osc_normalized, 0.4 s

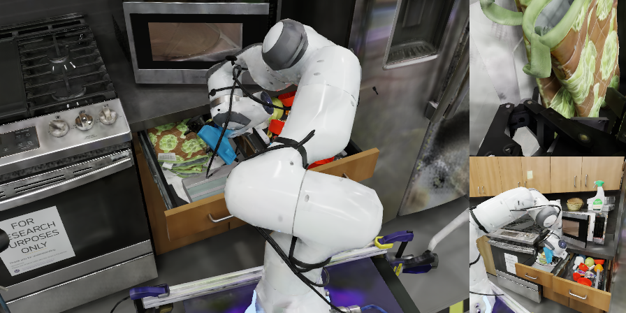R 686 55 -100, 45 57 -69, 40 56 72, 88. Camera -438 236 895, 70 -20 -68, -28 -96 0

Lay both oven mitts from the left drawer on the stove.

[-0.021, 0.064, 0.001, 0.016, -0.018, 0.102, -0.99]
